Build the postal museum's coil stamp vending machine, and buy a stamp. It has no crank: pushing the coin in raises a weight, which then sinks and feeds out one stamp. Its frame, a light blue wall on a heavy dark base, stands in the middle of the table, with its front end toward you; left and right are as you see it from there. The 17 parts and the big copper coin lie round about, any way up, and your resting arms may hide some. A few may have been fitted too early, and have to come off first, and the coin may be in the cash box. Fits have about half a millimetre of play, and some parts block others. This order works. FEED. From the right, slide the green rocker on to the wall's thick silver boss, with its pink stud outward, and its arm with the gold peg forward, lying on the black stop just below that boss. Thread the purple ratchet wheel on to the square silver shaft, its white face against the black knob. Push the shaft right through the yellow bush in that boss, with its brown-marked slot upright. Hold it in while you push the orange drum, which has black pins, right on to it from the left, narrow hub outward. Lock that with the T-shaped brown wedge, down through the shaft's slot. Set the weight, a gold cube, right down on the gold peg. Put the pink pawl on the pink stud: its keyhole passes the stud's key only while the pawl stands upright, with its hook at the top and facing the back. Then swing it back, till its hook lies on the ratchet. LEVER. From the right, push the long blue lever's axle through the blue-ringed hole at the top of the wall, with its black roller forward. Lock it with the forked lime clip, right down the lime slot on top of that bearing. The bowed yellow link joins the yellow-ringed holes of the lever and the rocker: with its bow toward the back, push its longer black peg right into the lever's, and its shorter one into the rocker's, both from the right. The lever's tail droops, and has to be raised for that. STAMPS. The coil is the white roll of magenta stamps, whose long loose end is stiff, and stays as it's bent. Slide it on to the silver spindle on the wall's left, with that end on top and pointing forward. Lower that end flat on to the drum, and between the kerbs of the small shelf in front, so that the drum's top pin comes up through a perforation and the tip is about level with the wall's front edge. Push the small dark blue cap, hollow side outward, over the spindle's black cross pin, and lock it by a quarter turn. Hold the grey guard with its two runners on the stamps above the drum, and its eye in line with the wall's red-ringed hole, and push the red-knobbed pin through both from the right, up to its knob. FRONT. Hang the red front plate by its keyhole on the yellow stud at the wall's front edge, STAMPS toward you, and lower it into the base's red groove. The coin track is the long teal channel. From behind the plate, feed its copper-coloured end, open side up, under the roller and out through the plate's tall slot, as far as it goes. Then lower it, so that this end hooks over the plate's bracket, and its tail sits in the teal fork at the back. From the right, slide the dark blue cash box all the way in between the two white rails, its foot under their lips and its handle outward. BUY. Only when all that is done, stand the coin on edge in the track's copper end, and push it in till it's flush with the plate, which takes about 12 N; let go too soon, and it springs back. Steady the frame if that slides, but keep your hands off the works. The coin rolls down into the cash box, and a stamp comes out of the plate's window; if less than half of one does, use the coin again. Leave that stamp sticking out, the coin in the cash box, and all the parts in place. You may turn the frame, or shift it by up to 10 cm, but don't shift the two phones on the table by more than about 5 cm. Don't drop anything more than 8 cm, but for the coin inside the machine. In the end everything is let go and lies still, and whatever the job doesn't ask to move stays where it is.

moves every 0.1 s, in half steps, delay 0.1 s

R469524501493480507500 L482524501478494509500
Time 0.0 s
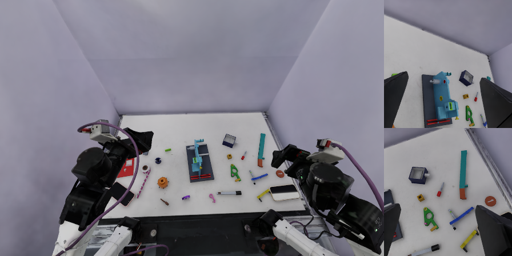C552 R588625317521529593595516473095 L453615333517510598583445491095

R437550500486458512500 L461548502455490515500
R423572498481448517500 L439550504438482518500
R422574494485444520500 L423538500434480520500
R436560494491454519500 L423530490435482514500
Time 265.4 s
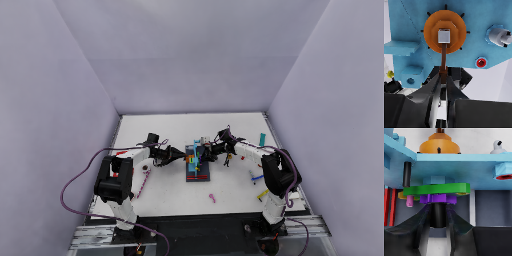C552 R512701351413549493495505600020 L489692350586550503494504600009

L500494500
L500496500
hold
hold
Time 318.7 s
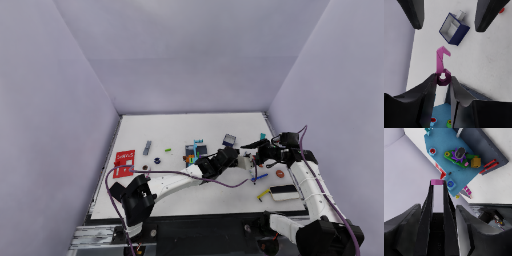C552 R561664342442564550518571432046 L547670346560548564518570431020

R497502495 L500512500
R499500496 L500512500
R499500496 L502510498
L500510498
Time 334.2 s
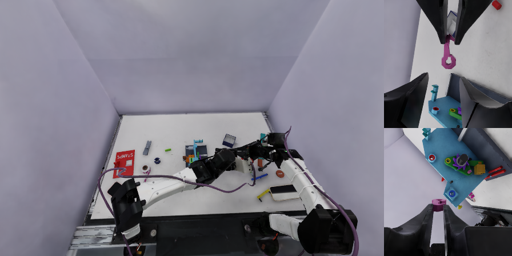C552 R553671347440563549517570431015 L543665340561547564517571431043

L482510489
L483506489
L489494492
L495486495
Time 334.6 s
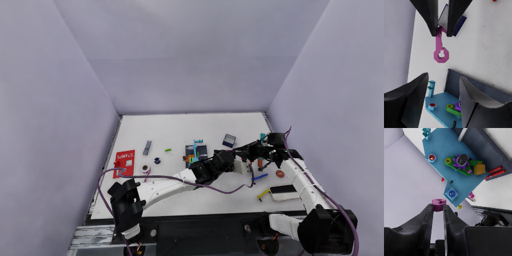C552 R553671347440563549517570431015 L541668340559550563515570430043

L499490496
hold
L502506500
L502508500
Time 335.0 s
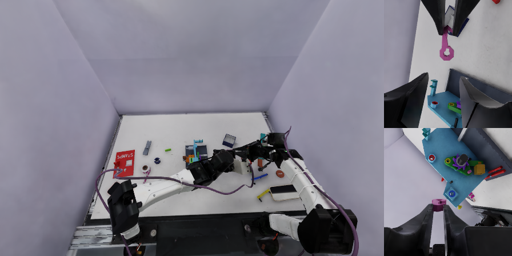C552 R553671347440563549517570431015 L540665339560548564517570431043

L502506502
L502506502
L502506502
L502504502
L502504500
L502504502
L502504500
L502504500
L502504500
L502504500
L502504500
L502504500
L483502493498488500500
L466502484498476498500
L452526472501456496506
L441542462503440494506
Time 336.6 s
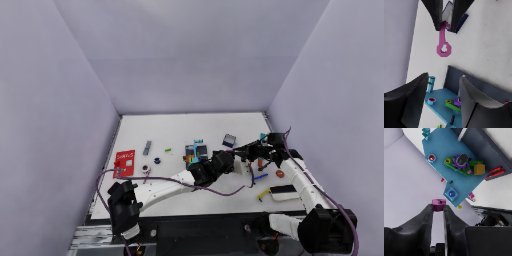C552 R553671347440563549517570431015 L539668338556549566520570431044

R492506497514482488490 L435550451512428490510
R485514492528464478490 L431550448519420485506
R474522486540444466490 L430548446529424482510
R466526484551430460490 L430550446535430483506
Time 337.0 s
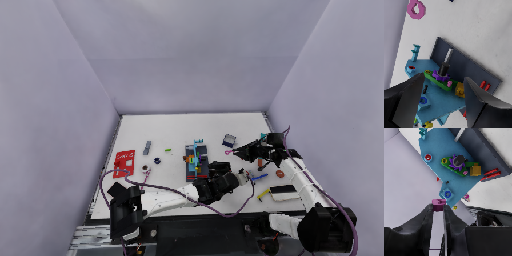C552 R553673346439564547525572435015 L532679328536548580537572441054

R464524486557422459490 L439546454532446489505
R465526488562418457490 L450534460530458491500
R467526491565418460490 L465510480524472492500
R469526491567416462490 L477494494517480493500
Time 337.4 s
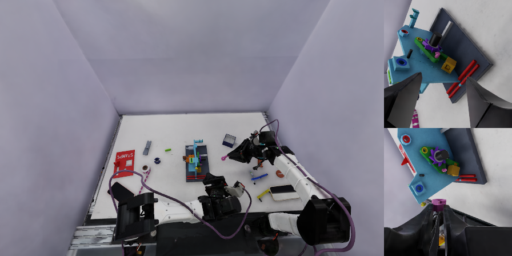C552 R547678344435565539556576465015 L525688318519537591548577458060

R471526493568416464490 L483488505513486494500
R471524501570416465490 L489490506509488495500
R469522503572414467490 L491492507506492499500
R468520507572414469490 L489494504506492501500
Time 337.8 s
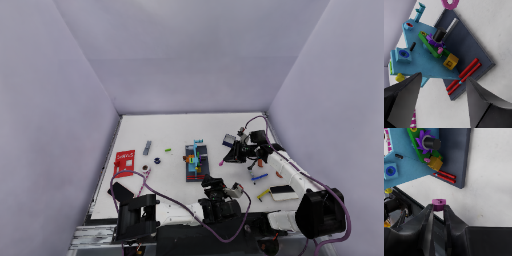C552 R542683341432567530572569510015 L523687318516533593553577464060

R468520511573414473490 L491496505506494503500
R469520515573416475490 L493498503
R467520515573416477490
R463518516574414479490
